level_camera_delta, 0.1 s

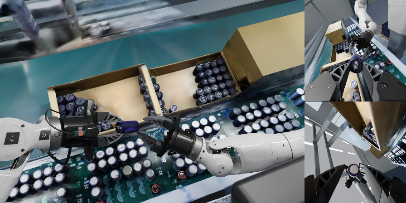R -28 566 202, -92 -21 33, -37 71 -60, 51. L -91 520 186, 76 59 29, 4 40 -91, 35. Camera 834, 0 89 46, 100 0 0

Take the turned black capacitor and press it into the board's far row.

R492495501500500500501 L500500500500500500465
